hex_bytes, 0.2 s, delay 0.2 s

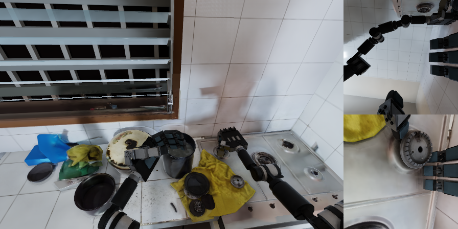R 324 795 674, 5 100 -4, -50 0 -87, 62, tips -111 -55 138, -128 -135 135, -96 -146 137, -73 -165 130. L 4 461 402, 82 -42 -38, 56 50 66, 93, tips -109 50 140, -144 156 137, -117 174 136, -91 192 128. Base. Camera 823, 1 61 79, 100 -1 0

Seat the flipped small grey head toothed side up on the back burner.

7F97F57F88008008003AB7FF81E80F7EF7EA80D7CE7C27F67D07C27F3800800800800800800323800800800800800800800800800800800800800800800
